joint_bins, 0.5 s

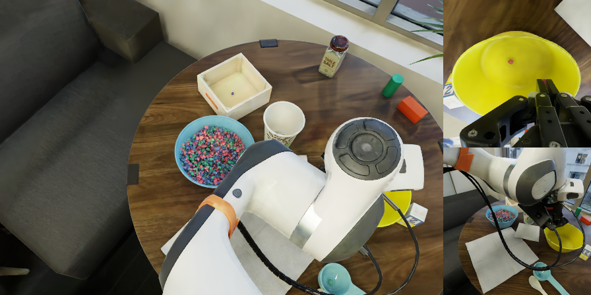R joints -32 16 28 -105 -14 143 11, 719 -87 101, 39 -6 -92, 16 99 1, 5. Camera 353 -57 742, 35 29 -89, 65 -76 1

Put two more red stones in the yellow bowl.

131 149 123 143 121 128 127 0
